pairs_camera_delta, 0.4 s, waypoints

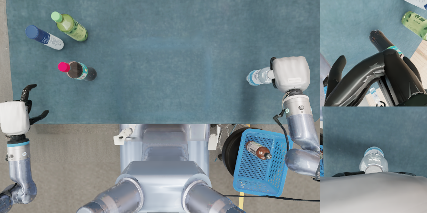R 386 -110 642, 3 -5 100, -16 -99 -5, 28, tips -9 100 109, -25 127 133, -27 83 82, -42 84 70, -57 82 62. L -423 -24 663, 45 -49 75, -4 -85 -53, 95, tips 21 73 135, 32 156 133, 32 80 80, 44 82 66, 61 82 59. Camera 845, -2 7 -100

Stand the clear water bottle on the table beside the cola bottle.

R: position x=-144 y=-54 z=-7 rotation rx=+0.3 ry=+0.0 rz=-12.2 grip=-28 thumb thumb_x=+0 thumb_y=+0 thumb_z=+0 | L: grip=+1 thumb thumb_x=+0 thumb_y=+0 thumb_z=+0
